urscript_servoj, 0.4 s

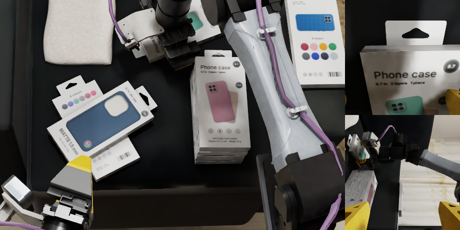R joints 131 181 117 63 63 -90, -277 334 223, 38 93 -1, -1 2 100, 67. L joints 104 174 111 -25 -1 -96, -110 653 27, -2 3 -100, -34 94 4, 92. Camera -276 10 1229, 13 37 -92, 99 -9 10
servoj([2.2862, 3.1663, 2.0429, 1.1011, 1.1001, -1.5672]) # right
rq_move(72) # right
servoj([1.8102, 3.0391, 1.9444, -0.4425, -0.0088, -1.6753]) # left
rq_move(2) # left

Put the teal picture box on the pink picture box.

rq_move(71) # right
servoj([1.8149, 3.0366, 1.9406, -0.4049, -0.0066, -1.6614]) # left
rq_move(0) # left
